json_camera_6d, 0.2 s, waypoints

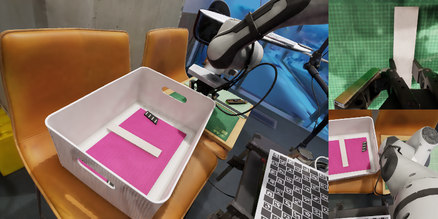R 141 -25 764, -28 77 58, -78 -53 33, 30. Camera 440, 27 -76 -60
{"arm": {"position": [0.141, -0.025, 0.764], "rotation": [-0.558, 0.357, -0.749, -0.780, -0.534, 0.326], "gripper": 0.030}}

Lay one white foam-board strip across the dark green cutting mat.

{"arm": {"position": [0.141, -0.025, 0.763], "rotation": [-0.558, 0.357, -0.749, -0.780, -0.534, 0.326], "gripper": 0.041}}
